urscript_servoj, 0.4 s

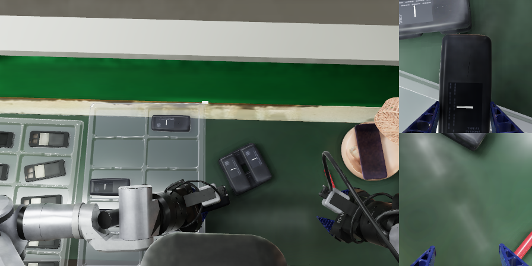R joints 21 -102 21 -125 -100 19 -143, 215 -314 115, 24 44 -87, 88 -48 0, 57. L joints -37 44 -70 -127 -152 -62 -109, 219 -15 73, 18 -50 -85, -94 -35 1, 47. Camera 154 -9 1125, 23 1 -97, 2 -100 0
servoj([0.3656, -1.7884, 0.3647, -2.1837, -1.7510, 0.3297, -2.4967]) # right
rq_move(114) # right
servoj([-0.6426, 0.7689, -1.2211, -2.2248, -2.6504, -1.0905, -1.9083]) # left
rq_move(140) # left

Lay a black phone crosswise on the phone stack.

servoj([0.3706, -1.7859, 0.3589, -2.1844, -1.7499, 0.3308, -2.4962]) # right
servoj([-0.7047, 0.5792, -1.1985, -2.0823, -2.6695, -1.1665, -1.9655]) # left
rq_move(166) # left
